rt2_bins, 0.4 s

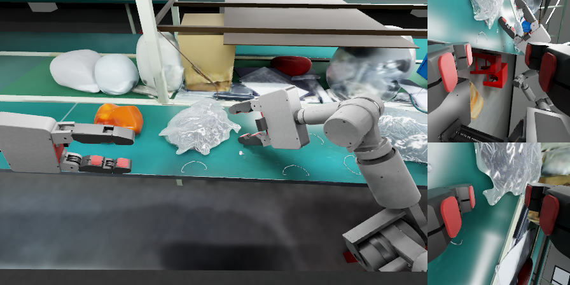R 752 -98 63, 62 47 -63, 56 31 77, 106. L 537 261 139, 18 -93 -32, 0 -32 95, 106. Base. Head 0 46. Camera 137 1 601, 69 0 -72, 1 -100 0

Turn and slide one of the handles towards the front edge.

0 131 123 128 126 128 114 0 128 128 128 128 128 128 0 128 128 128 128 128
